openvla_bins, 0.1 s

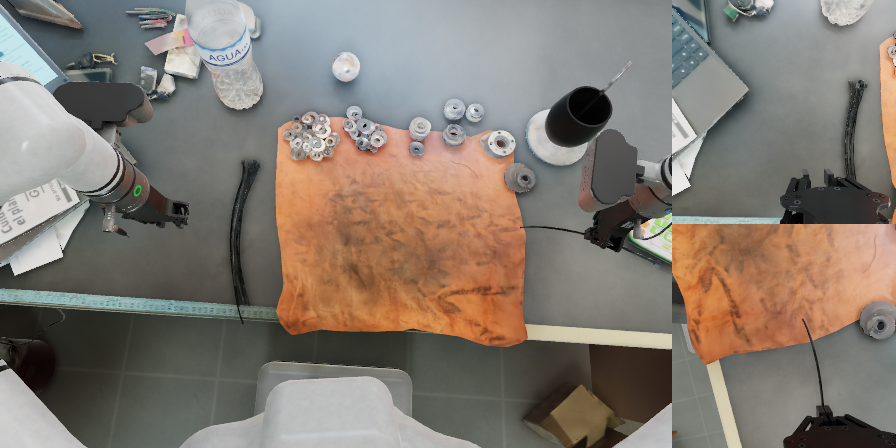R 402 17 706, 1 35 93, 27 -90 34, 3. L -248 -5 673, 0 25 97, 100 3 0, 24. Camera 739, 1 -26 -96

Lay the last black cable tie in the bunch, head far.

118 127 129 129 124 120 0 121 128 126 128 128 128 121
